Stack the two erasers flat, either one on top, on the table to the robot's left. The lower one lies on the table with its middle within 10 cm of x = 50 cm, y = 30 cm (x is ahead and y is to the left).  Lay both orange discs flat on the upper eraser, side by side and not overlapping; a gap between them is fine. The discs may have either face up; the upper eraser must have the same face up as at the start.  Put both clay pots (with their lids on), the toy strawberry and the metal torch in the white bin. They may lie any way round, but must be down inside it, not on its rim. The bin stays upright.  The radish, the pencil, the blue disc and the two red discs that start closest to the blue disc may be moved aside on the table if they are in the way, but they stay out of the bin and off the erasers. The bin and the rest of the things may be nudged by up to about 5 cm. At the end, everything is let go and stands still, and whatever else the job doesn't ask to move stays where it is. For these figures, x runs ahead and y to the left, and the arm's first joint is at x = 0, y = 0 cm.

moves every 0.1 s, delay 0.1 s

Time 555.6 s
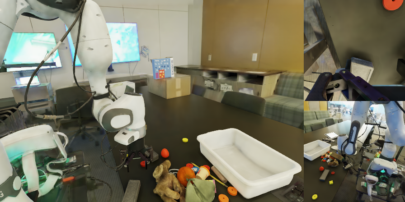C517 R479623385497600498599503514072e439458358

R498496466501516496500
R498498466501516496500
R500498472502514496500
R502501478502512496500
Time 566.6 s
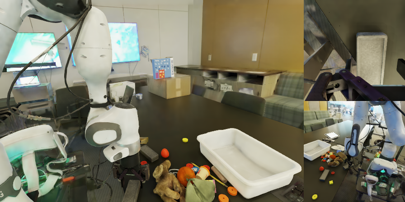C517 R475629369499600498599501486072e444461356

R499499493502497499500
R499502497502497499500
R499505499502497498500
R499509500502497498500
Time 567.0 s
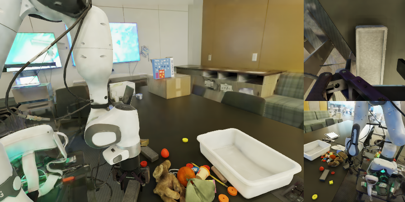C517 R475629367498600498599502485072e445461354

R499513500502497498500
R500515500501497498500
R501515500501497498500
R503514501502497498500
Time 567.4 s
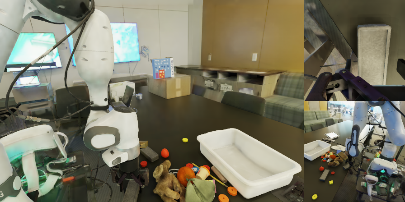C517 R474631366498600498599502485072e447463355

R503513502502497498500
R503514503502497498500
R504512503502497498500
R504509503502497498500
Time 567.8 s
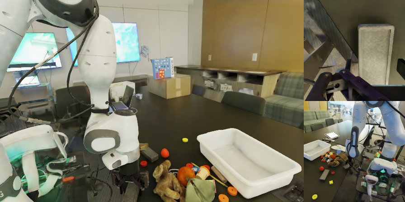C517 R474634366498600498599501485072e449465356

R503507503502497498500
R503505503502497498500
R503504503502497498500
R503504503502497498500
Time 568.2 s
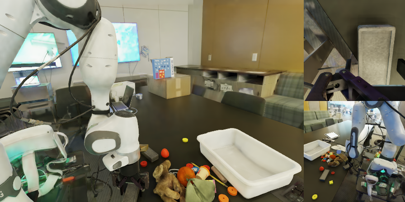C517 R475635366498600498599501486072e450466356

R502503501502497499500
R501503500
hold
hold
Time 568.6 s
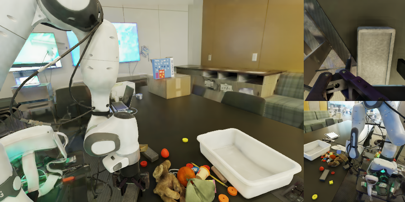C517 R475636367500600499599500488072e451467355

hold
hold
hold
hold
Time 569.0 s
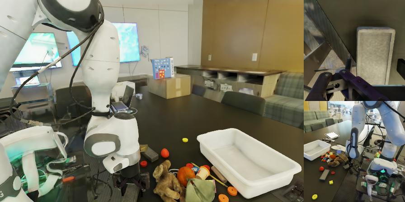C517 R475636367500600500599500489072e452468355

hold
hold
R500499500500501500460
R500499500500501500460
R500499500500501500460
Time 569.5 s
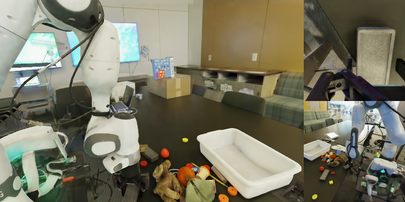C517 R475636367500600500599500489065e452468355

R500499500500501500460
R500499500500501500460
R500499500500501500460
R500499500500501500460
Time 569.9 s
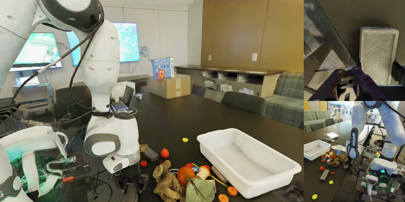C517 R475636367500600500599500489044e452468355

R500499500500501500460
hold
hold
hold
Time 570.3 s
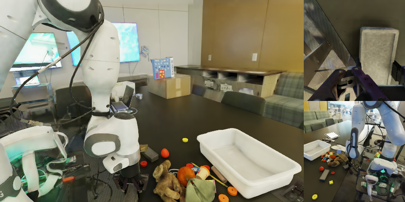C517 R475636367500600500599500488044e452468355

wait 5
R500494503
R501489507
R503482519500496500490
R504476530499493501490
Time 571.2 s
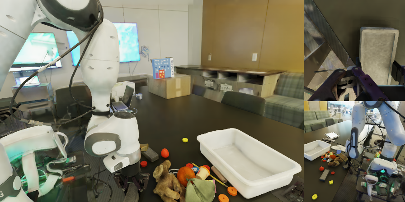C517 R476635368501600500599500488044e451467355

R505476540499489501490
R507478545498487501490
R508482545498485501490
R509487544498484501490
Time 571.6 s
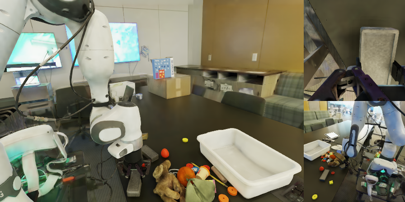C517 R478629380501600501600499498044e444462359

R510491543498483501490
R512493541498481501490
R509496528498485501490
R510496528497484501490
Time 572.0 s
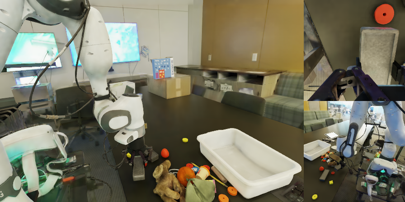C517 R481625395501600502599499512044e438461363

R510497531497483501490
R512496538497481501490
R509498530497485501490
R510500531497484501490
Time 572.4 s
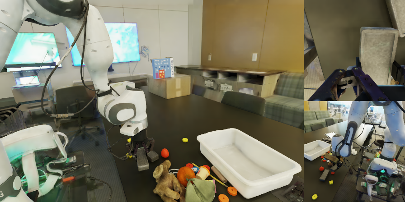C517 R483621405501600502597499526044e437461365

R511502533497483501490
R513502538497481501490
R510504530497484501490
R510508533497484501490
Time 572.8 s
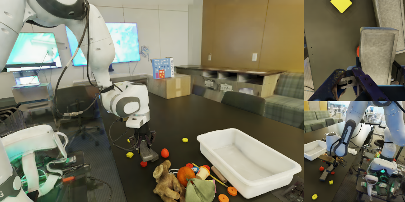C517 R486619414501600502593499537044e436462367

R508512533497484501490
R508514534497484501490
R505514527497487501490
R504519521497489501490
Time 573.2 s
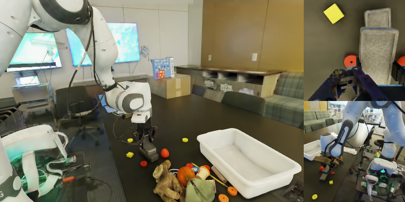C517 R489618425501600502587498550044e436465370

R503521516497490501490
R502523513497491501490
R502522511497492501490
R501520510498493501490
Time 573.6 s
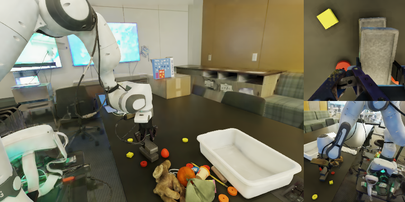C517 R490621430501600502583498555044e438469373

R500518507498494501490
R499518505498495501490
R499518503498496501490
R498519502498496501490
